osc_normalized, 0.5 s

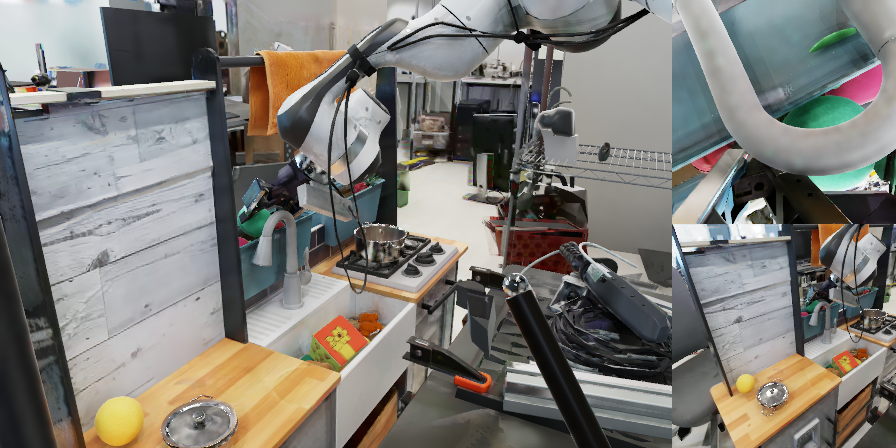R 805 -81 296, 67 20 -71, 17 90 41, 61. Camera 119 684 638, 51 -80 -32, -84 -54 0

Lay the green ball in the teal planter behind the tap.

[0.002, -0.002, 0.003, 0.002, 0.000, -0.006, 0.52]
